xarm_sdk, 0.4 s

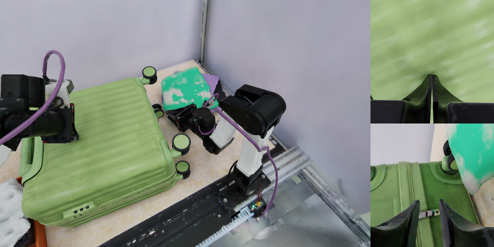R 378 -201 111, 97 14 -19, -18 -10 -98, 28. L 324 126 268, 54 -30 -79, -48 -88 0, 0. Camera -114 3 753, 52 -29 -80, -49 -87 0
right.set_servo_cartesian([378.5, -201.3, 111.2, -101.0, -3.9, -80.9])
right.set_gripper_position(276)
left.set_servo_cartesian([323.8, 126.2, 268.4, 180.0, -37.8, -28.9])
left.set_gripper_position(0)

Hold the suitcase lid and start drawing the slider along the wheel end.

right.set_servo_cartesian([340.5, -208.7, 144.9, -93.3, -32.3, -46.2])
right.set_gripper_position(277)
left.set_servo_cartesian([265.7, 99.6, 301.0, 180.2, -38.1, -28.9])
